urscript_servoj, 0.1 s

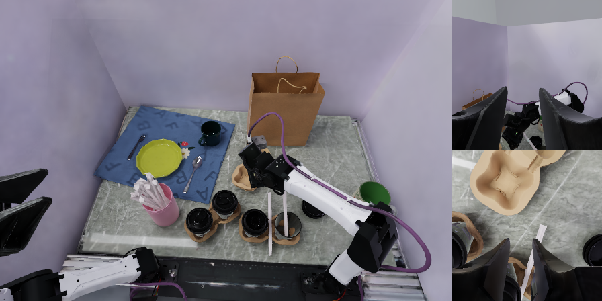R joints 47 97 83 -50 22 26, 293 -56 159, 57 6 -82, 24 -97 10, 30. L joints -59 40 120 -45 0 -1, 4 287 648, 41 -70 58, -86 -50 0, 41. Camera -120 39 935, 56 3 -83, 5 -100 0
servoj([0.8254, 1.6851, 1.4568, -0.8690, 0.3815, 0.4609]) # right
rq_move(168) # right
servoj([-1.0325, 0.6943, 2.0896, -0.7813, 0.0051, -0.0165]) # left
rq_move(135) # left

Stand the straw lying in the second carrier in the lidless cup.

servoj([0.8244, 1.8757, 1.6484, -1.2039, 0.4572, 0.6502]) # right
rq_move(167) # right
rq_move(137) # left
